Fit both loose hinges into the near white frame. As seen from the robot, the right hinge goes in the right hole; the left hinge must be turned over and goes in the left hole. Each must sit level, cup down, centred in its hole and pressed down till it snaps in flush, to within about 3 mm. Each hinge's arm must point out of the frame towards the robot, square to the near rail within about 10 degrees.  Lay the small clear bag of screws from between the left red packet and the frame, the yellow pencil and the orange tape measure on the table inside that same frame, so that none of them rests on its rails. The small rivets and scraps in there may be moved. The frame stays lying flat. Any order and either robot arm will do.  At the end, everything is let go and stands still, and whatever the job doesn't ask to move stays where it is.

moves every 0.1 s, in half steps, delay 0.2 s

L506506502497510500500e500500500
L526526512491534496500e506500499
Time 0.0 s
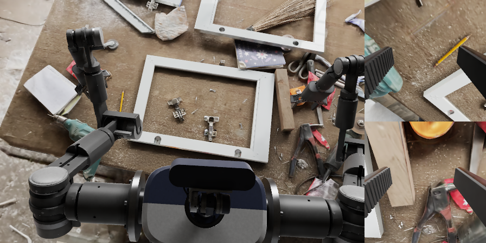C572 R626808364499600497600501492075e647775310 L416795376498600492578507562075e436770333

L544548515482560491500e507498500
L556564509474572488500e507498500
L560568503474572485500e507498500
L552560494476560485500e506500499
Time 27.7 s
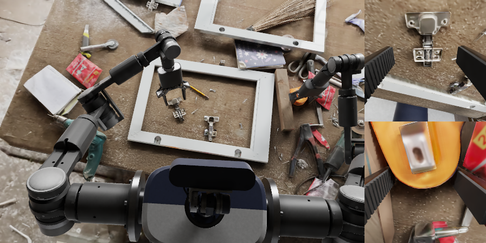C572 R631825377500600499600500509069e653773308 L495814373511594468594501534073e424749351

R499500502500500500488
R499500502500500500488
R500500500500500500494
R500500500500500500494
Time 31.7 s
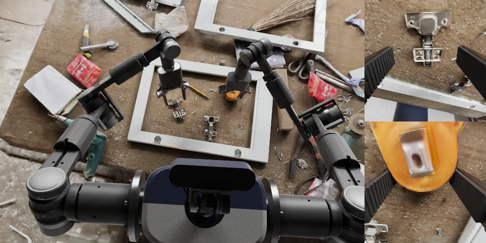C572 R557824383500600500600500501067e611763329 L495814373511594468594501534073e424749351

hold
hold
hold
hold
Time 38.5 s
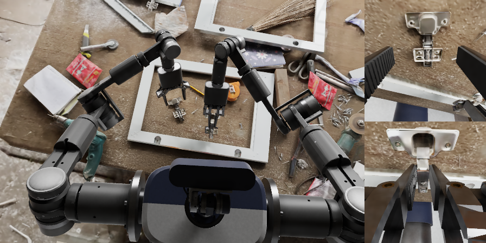C572 R533811347496587451600500492016e590754332 L495814373511594468594501534073e424749351

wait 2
R501502496502502501490e511506498
R510506480500506503490e541522496
R525510454499510504490e574538491
R542514421496510502490e599548482
R554514391491506498490e604546475
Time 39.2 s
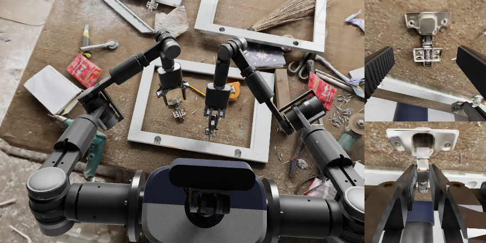C572 R533810343492587451599502488016e596757331 L495814373511594468594501534073e424749351

R557510388487500498490e589538474
R544508421490498497490e559522482
R521506468e526508492
R505502494
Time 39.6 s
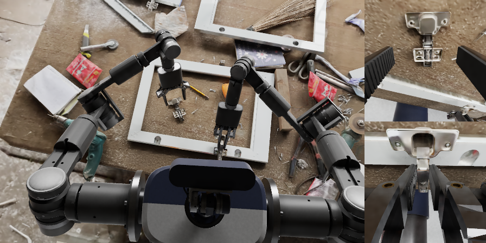C572 R542812323491583445599501484016e613765327 L495814373511594468594501534073e424749351

hold
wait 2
R517504490e522506494
R556510469502502501490e564518478
R584514451e595524464
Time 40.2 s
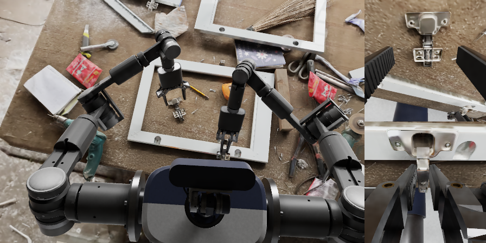C572 R545812320491583444599500484016e618766326 L495814373511594468594501534073e424749351

R575514454e580516467
R537508478e538506483
R509504494
R500500500
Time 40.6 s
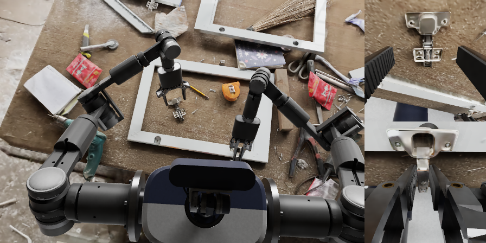C572 R558814312490583445599500483016e631769321 L495814373511594468594501534073e424749351

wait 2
R502502501
R503502500
R501504498
R500506500
R500504500
R502504501
R500506500
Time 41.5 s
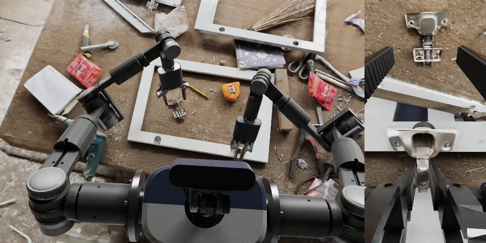C572 R558815311490583445599500483016e632770320 L495814373511594468594501534073e424749351

R500506500
R500504500
R500504500
R500506500
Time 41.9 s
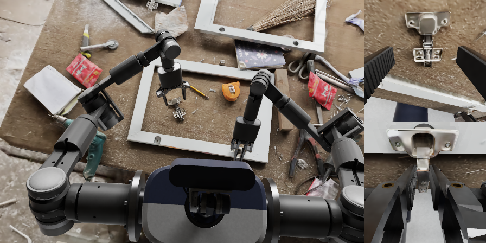C572 R558816311490583445599500483016e632770320 L495814373511594468594501534073e424749351

R500506500
R502504501
R502504501
R500506500
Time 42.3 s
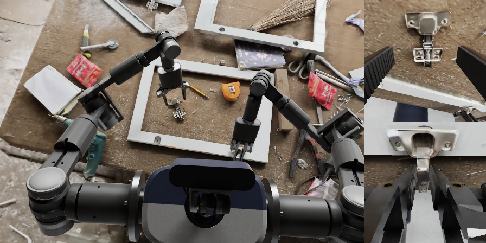C572 R558817311490583445599500483016e632770319 L495814373511594468594501534073e424749351

R500506500
R501506498
R500504500
R500504500
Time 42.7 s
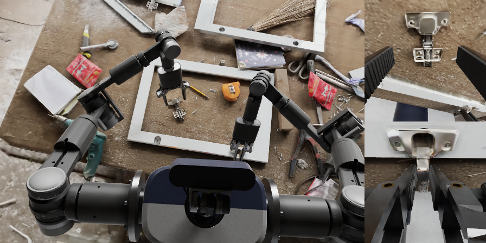C572 R558818311490583445599500483016e632771319 L495814373511594468594501534073e424749351

R500506500
R500506500
R500504500
R500506500
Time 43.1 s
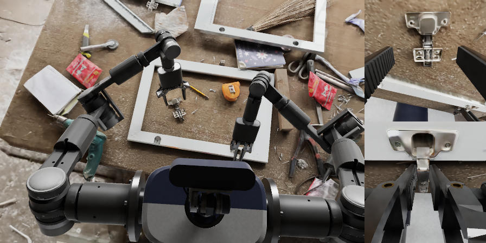C572 R558819311490583445599500483016e632771319 L495814373511594468594501534073e424749351

R500500500
R500500500
R500500500
hold
R500500500500500500514
R500502500500500500512
R500502500500500500510
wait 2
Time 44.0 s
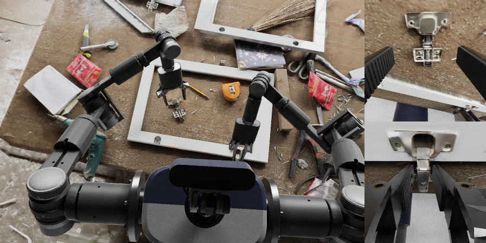C572 R558819311490583445599500483025e632771319 L495814373511594468594501534073e424749351

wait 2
R500496500
R500492500
R499490502
R500488500
R503478510500500500514
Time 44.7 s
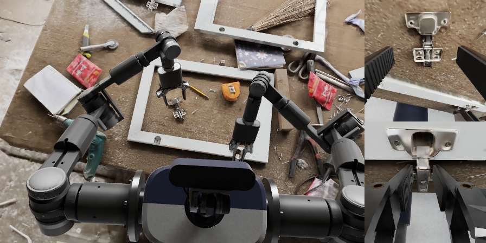C572 R558819311490583445599500483026e632771319 L495814373511594468594501534073e424749351

R503468520500500500514
R505446534500500500511
R506430545
R502456531
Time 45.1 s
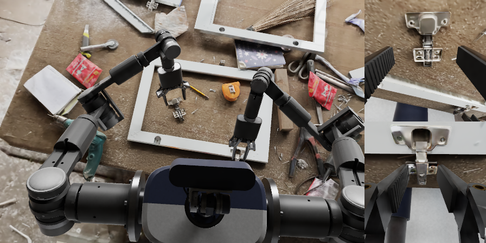C572 R559813313491582444599500483038e632768321 L495814373511594468594501534073e424749351

R500488510
hold
hold
L504508491500500500496
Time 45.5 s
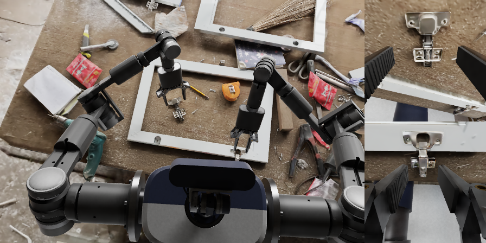C572 R559805319490583445599501483039e630764325 L495814373511594468594501534073e424750351

L508516483
L509520482
L509520482500498500500
L510520480e506534482
L508520479e510534480
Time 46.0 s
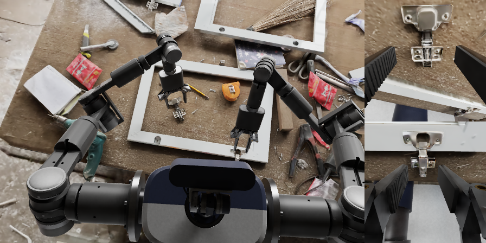C572 R560805319490583445599501483039e630764325 L497817370511594468594501534070e424752349

L512516481
L508518486
L505520486
L505522484
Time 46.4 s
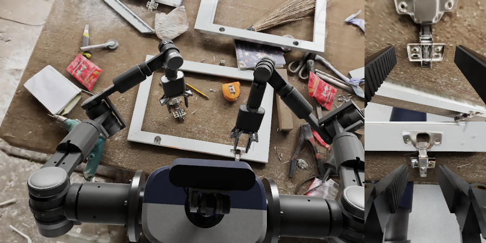C572 R560805319490583445599500483039e630764325 L498821367511594468594501534070e425757347

L505520486
L502512494500500500460e504518488
L500504497500500500460e504514491
L504500495500500500460
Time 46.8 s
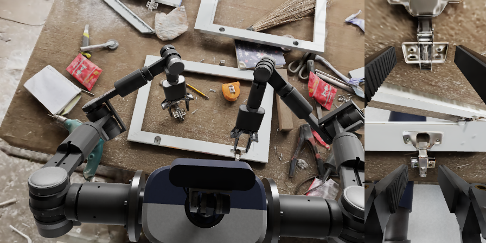C572 R560805319490583445599500483039e630764325 L499825364511594468594501534064e426760345

L501500498500500500460
L500500500500500500460
L500500500500500500460
L500480500
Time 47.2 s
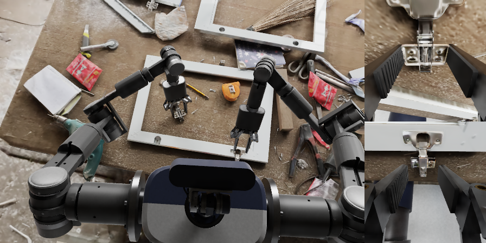C572 R560805319490583445599500483039e630764325 L499825364511594468594501535051e426761344

L500460500
L503426502
L500402503
L502438504
